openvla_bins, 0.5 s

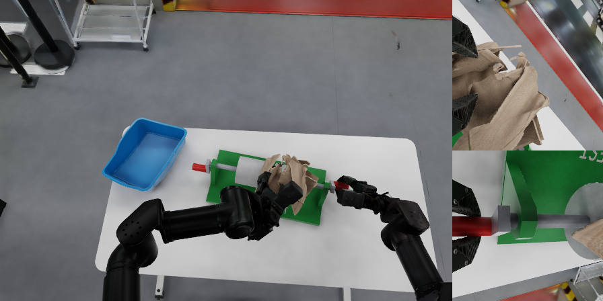R 412 128 1371, -31 -17 94, 18 -98 -11, 26. L 163 98 1233, 26 -42 87, 73 68 11, 51. Camera 1354, -2 -45 -89

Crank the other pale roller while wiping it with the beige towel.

128 124 124 127 128 128 0 134 126 123 130 132 128 40
